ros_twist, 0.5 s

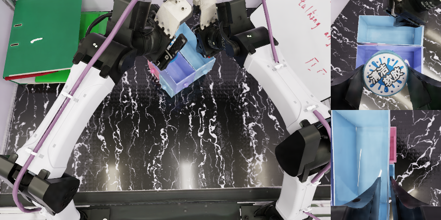R 532 -92 134, 56 41 -72, 56 -83 -3, 13. L 471 17 241, 53 -60 -60, -79 -60 -9, 62. Camera 141 26 762, 27 0 -96, -2 -100 -1

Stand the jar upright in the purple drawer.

right_twist: {linear: {x: -0.032, y: -0.045, z: 0.102}, angular: {x: 0.03, y: -0.12, z: -0.10}}
right_gripper: {position: 0.030}
left_twist: {linear: {x: -0.001, y: -0.001, z: 0.000}, angular: {x: -0.01, y: -0.01, z: 0.00}}
left_gripper: {position: 0.021}
